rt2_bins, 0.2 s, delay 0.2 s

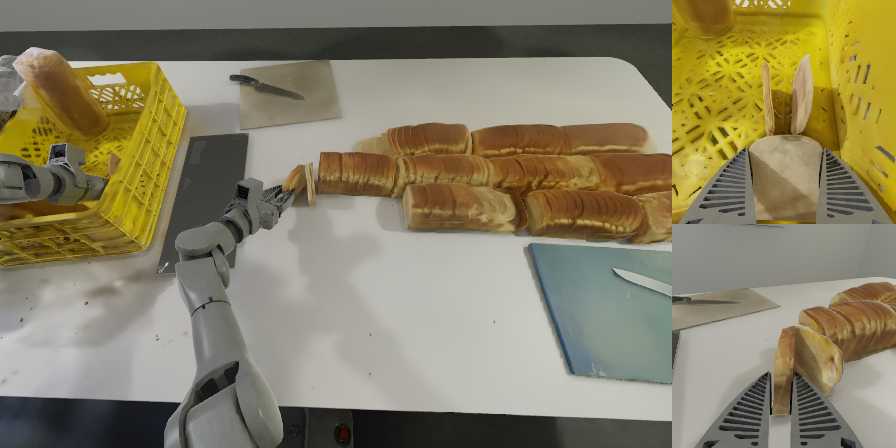R 735 -78 47, 81 -36 -47, -40 -92 0, 26. L 729 401 44, 54 9 -84, 18 -98 1, 93. Camera 226 -250 721, 51 4 -86, 3 -100 -3

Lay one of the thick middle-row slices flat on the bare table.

0 130 126 127 128 128 128 200 128 128 128 128 128 128 54
